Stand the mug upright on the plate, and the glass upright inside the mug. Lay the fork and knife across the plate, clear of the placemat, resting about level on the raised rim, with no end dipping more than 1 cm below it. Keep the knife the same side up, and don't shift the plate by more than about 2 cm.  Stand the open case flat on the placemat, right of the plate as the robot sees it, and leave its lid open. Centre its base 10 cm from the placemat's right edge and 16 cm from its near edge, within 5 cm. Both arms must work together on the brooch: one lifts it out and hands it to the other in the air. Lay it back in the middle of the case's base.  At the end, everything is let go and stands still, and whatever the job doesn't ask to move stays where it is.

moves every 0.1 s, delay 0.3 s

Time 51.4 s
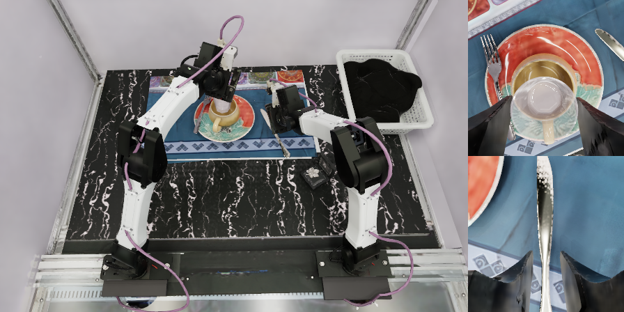C560 R532734419476575561593501536026 L488707433530573562590499457063

R500509495 L502505506506500497490
R500508494 L502501504505501498490
R500509492 L502500504504501498490
R501510491 L502500503504501498490
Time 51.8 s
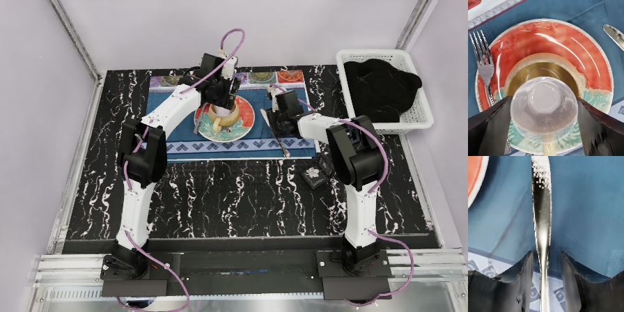C560 R533739419477576561594501534026 L488715433530572563591499458063

R501509492 L501503502503501498490
R500506494 L500505500
R501506493 L501503501
R502506493 L501503502
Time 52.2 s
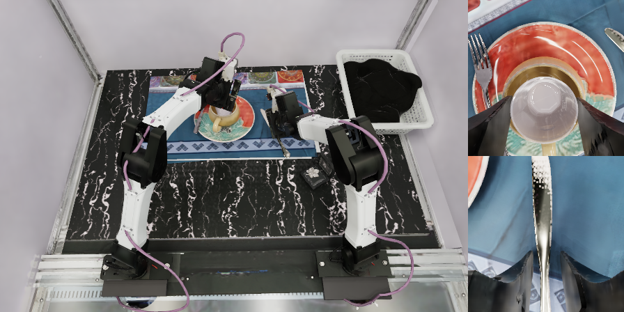C560 R533739419477574563594500534026 L489718434531570564591499457063

R501506492 L500504501
R501506493 L500507500
R501506492497500499500 L499506499
R501506492497500499500 L500502501
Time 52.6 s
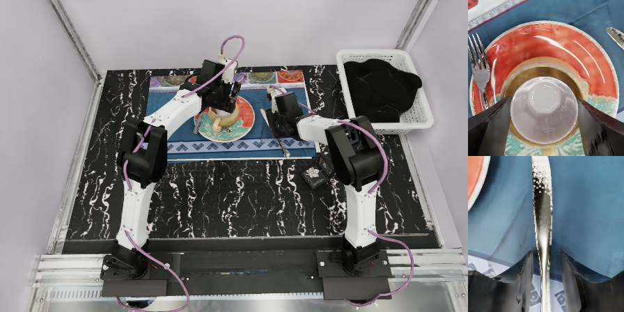C560 R533739419477574563594500534026 L489719434531570565591499457063

R501506492497500499500
R502506492497500499500
R502506492497499499500
R501506492496499499500
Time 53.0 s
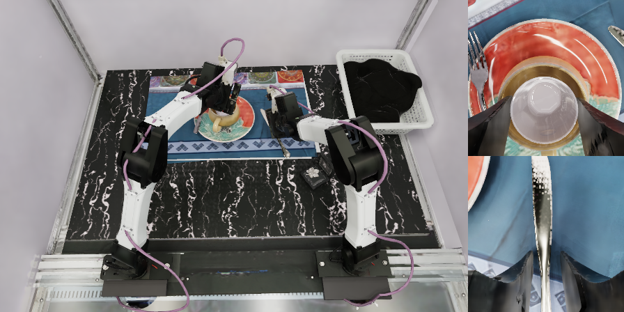C560 R533739419477574564594500533026 L489721434531569565591499457063

R501506492496499499500
R501506492496499499500 L499502499
R502506492496499499500
R501506492496499499500
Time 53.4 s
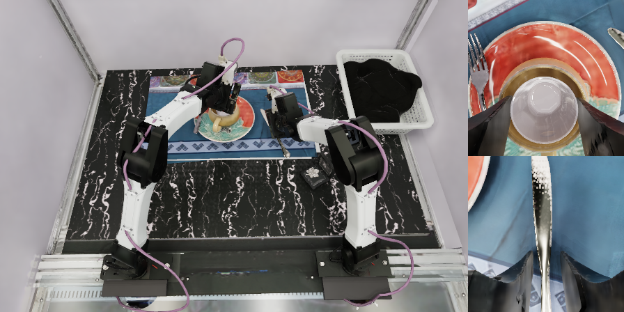C560 R533739419477573564594500533026 L489721434531569565591499457063

R501506492496499499500
R501506492496499499500 L499498499
R501506492496499499500 L499498499
R501506492496499499500
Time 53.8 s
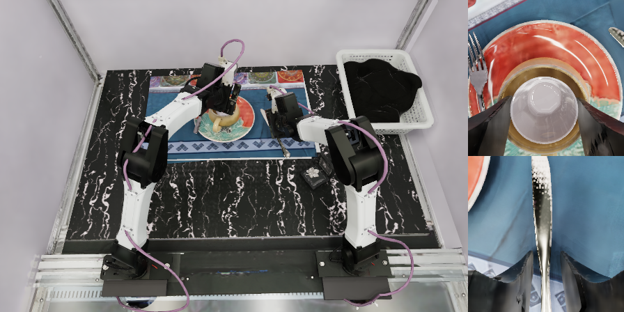C560 R533739419477573564594500533026 L489721434532569566590499457063

R502507492496499499500
R502506492496499499500
R501506492496499499500
R501506492496499499500
R501506492496499499500
R501506492496499499500
R502506492496499499474
R501506492496499499474
R502507492496499499484
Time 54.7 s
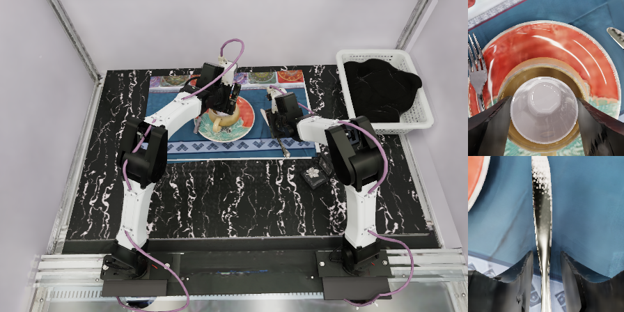C560 R533739419477573564594500533026 L489721434532568565590498457063

R502506492496499499489
R502506492496500499489
R502506493496500499489
R502496493496500499490
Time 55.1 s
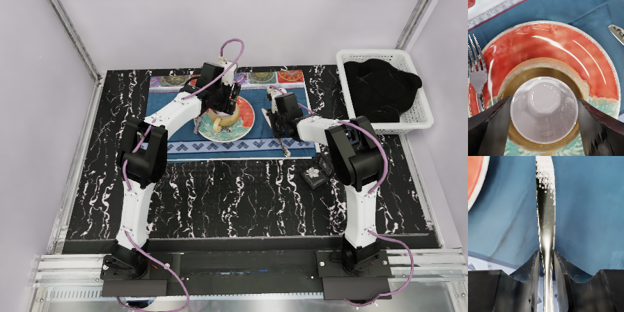C560 R533739419478573564594500533013 L489721434532568565590499457063

R502486493496500499490
R502474494497499499490
R500464497
R498461503
R495457511505500502490
R493458517508500503490
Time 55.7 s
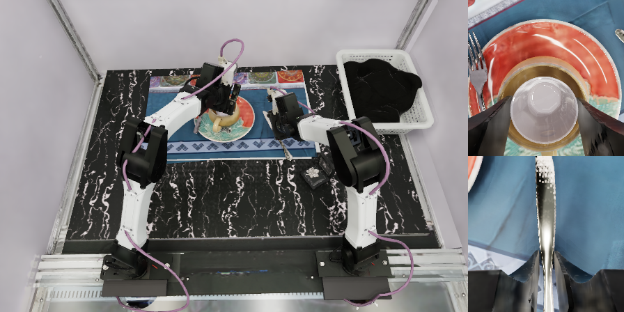C560 R534739415479577560594500533013 L489721434532569565590499457063

R491459521510500504490
R491460524512500505490
R490460525513500505490
R490461525513500505490
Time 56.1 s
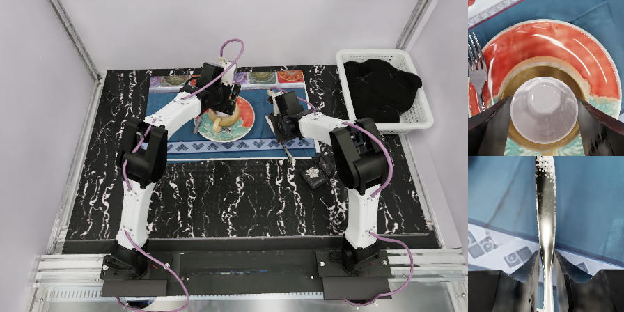C560 R536738411482583553594499533013 L489721434532569565590499457063

R490461526513500505490
R490462525513500505490
R492468522511500505490
R495481514508500503490
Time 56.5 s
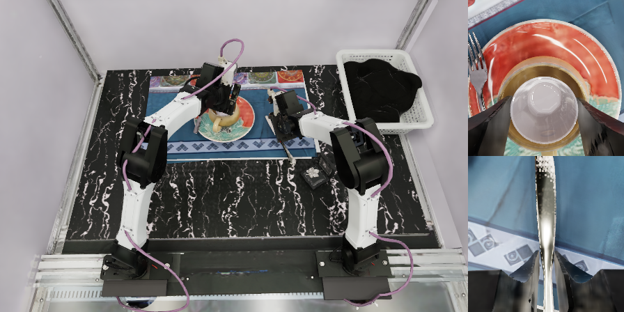C560 R535737411482583553594499533013 L489721434532569565590499457063

R497494508504500502490
R499503503
R500505501
R501506500
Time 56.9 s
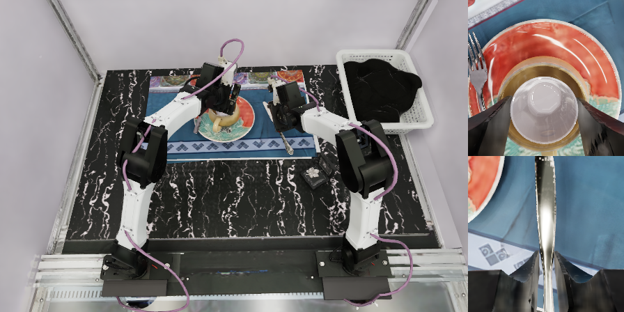C560 R533727417478576561594500533013 L489721434532569565590499457063

R501507499
R501507498
R502507498
R502507498
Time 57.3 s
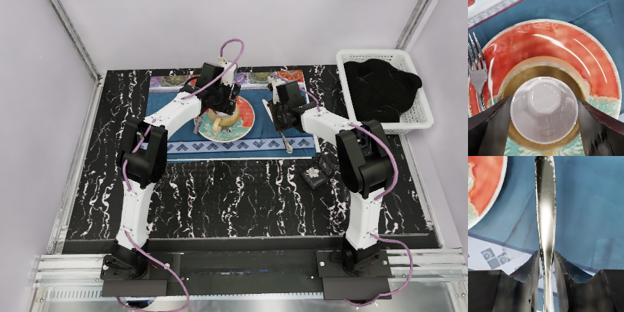C560 R533727418478575562594500533013 L489721434532569565590499457063

R502507498
R502507498
R502507498
R502506498
R502504498
R501502499
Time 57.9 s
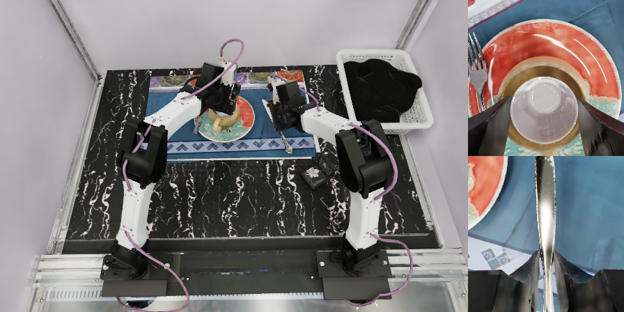C560 R533727418478575562594500534013 L489721434532569565590499457063

R501502499
R501502499
R501502499 L500500500500499500514
R501501499 L501500500501500500509
R501501498 L501500500500500500507
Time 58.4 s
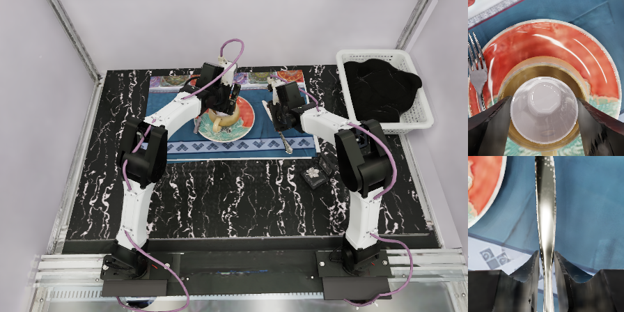C560 R533728417478575562594500534013 L489721434532569565590499457063

R501501498 L502504499
R501501498 L501508498
R501501498 L501508498
R501501499 L501492498
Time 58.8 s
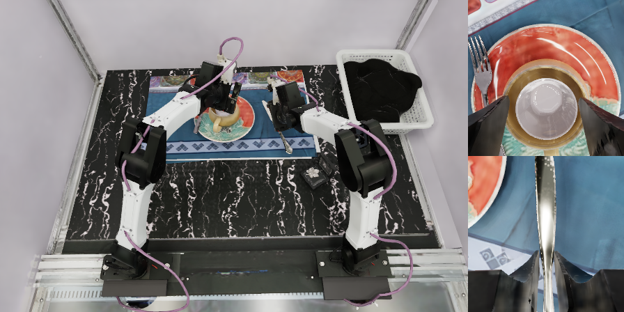C560 R533728417478575562594500534013 L489719435532567567590499457071

L501477498
L501477499
R493494504501502500490 L494474489
R487488508502505500490 L486479476498502501500
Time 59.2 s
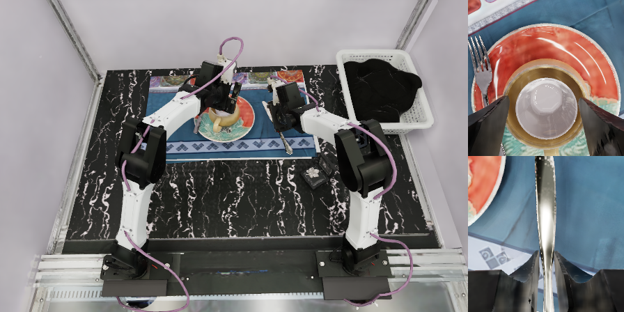C560 R533728417478576562594500534013 L489718435532568566590499457071

R485485511502506501490 L481480470497503502500
R474481519503509501490 L475484464498504501500
R468479525505512501490 L472491463499505501500
R465479529506515501490 L469504458497505501500
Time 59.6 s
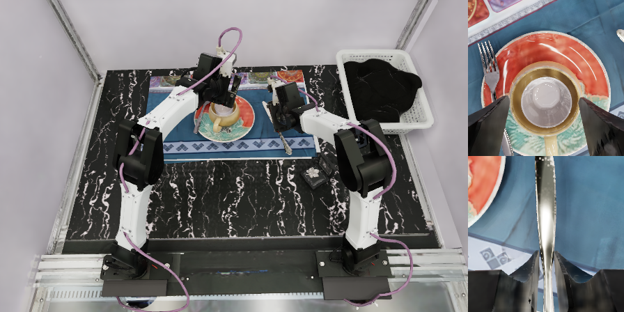C560 R533728417478576561595501533013 L489711434532566567590499457071

R475485521504513501490 L478506471498505501500
R478486519504514500490 L481503474500505500500
R479485521504515500490 L481502473501506499500
R473481526505517500490 L475504464500507499500
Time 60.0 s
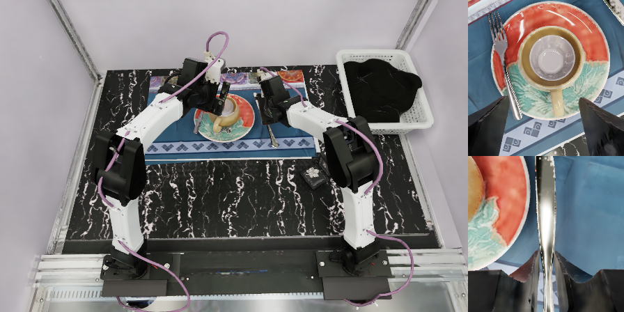C560 R522725424481573566597502525013 L479705421534568565589499455071

R477483520505513500490 L480501472501506499500
R483491513503512499490 L481498474502506499500
R491498509501511498490 L482501472502506499500
R490500513501511498490 L477507464500507500500
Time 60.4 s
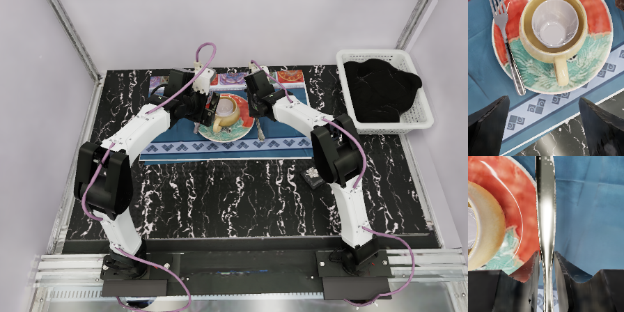C560 R513723430488571570599503514013 L472705411536568564588499452071

R492499511501509498490 L481507471499506500500
R494503505500506497490 L481504472500506500500
R498505502499504497490 L482506469499507500500
R499508502499504497490 L476512460497507500500
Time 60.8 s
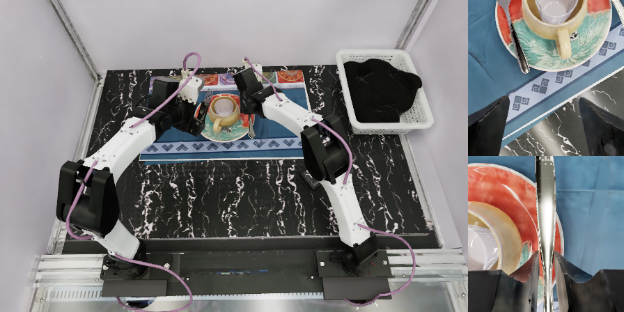C560 R509724433493571570600504506013 L465703403539566564586499449071

R499504503500503497490 L481511468497506500500
R499504503501503497490 L482510466496507500500
R499501503501502497490 L482513464495508500500
R499502504501502497490 L479518459494508501500
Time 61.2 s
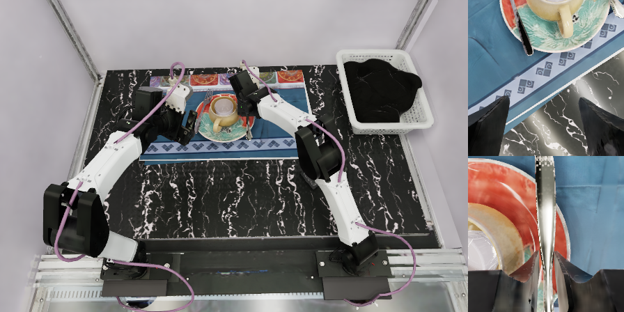C560 R508729433496573568600502503013 L458700395541563565584501446071

R499503504501502497490 L482517462494507501500
R499503503501502497490 L487515467494507500500
R499501502501502497490 L491516471493507500500
R499499502502502497490 L492519473492506500500
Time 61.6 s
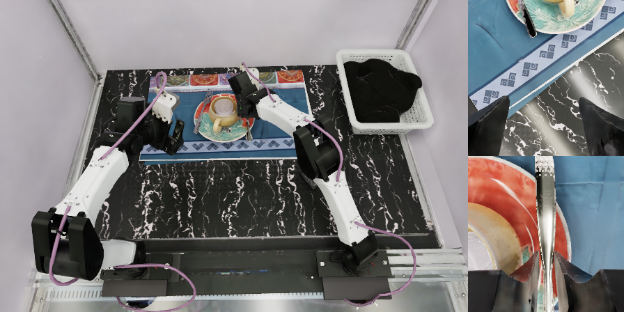C560 R508731434497574567600502503013 L451699386543562566583502444071

R500499502501502497490 L493520475492506500500
R499499502501502497490 L496519477493506500500
R499499502501502497490 L497518480493505499500
L498518482493505499500
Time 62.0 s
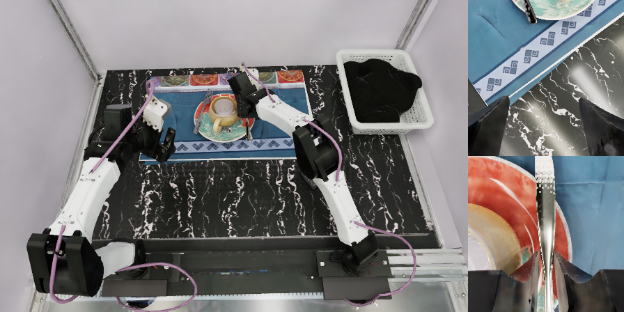C560 R508731434497574567600502502013 L447698381545561565581503442071

L498517483493504499500
L498518483493504499500
L498518482492504499500
L500517484492504499500
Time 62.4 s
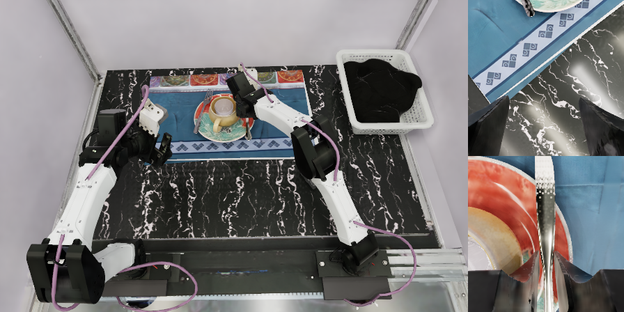C560 R508732434500574568600499501013 L445698377546561564580503440071

L502517487492503499500
L503517489493503499500
L503516490493503498500
L503516491493503498500
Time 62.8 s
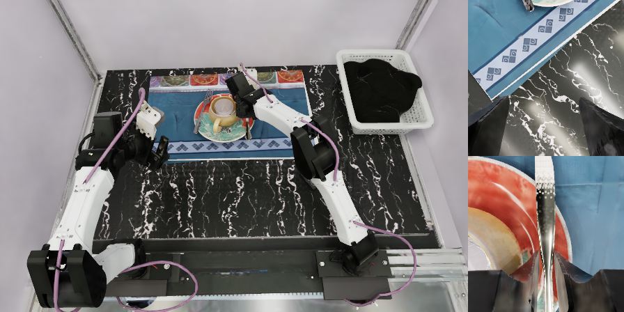C560 R508732434501574568600499500013 L443698375546562563579504439071

L503516491493503498500
L503516492493502499500
L502512494495501499500
L501508498496501500500
